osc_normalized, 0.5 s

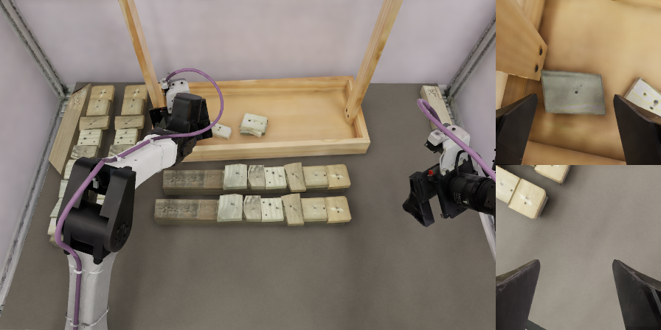R 312 -332 197, 60 35 -72, 51 -86 0, 80. L 581 190 42, 78 21 -59, 26 -97 0, 87. Camera -20 6 875, 51 1 -86, 1 -100 -1

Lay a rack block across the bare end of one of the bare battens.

[0.000, 0.000, 0.000, 0.000, 0.000, 0.000, -0.82, 0.000, -0.002, 0.002, 0.000, 0.000, 0.000, -1.00]
